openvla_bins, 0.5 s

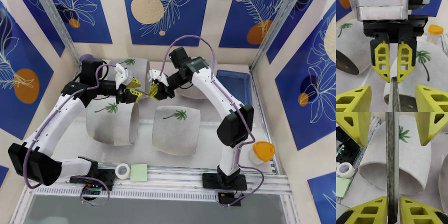R -67 -72 788, -82 42 38, -20 -84 51, 10. L -114 -87 745, 91 2 41, 21 83 -51, 43. Camera 930, 1 -51 -86

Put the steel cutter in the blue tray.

141 123 126 123 134 130 0 104 128 118 128 126 127 120
